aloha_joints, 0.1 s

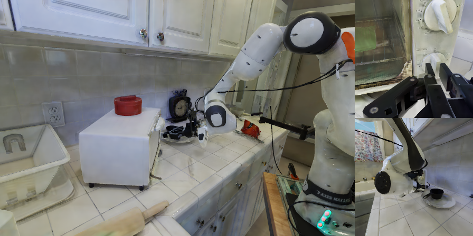R joints 5 18 -20 -133 150 133 22, 649 -106 72, 94 12 -32, 12 -99 -3, 16. Camera 348 647 435, 29 -90 -31, -94 -33 6
[0.092, 0.321, -0.345, -2.328, 2.625, 2.322, 0.389, 0.18]

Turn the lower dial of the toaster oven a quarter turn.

[0.070, 0.354, -0.317, -2.287, 2.638, 2.341, 0.668, 0.19]
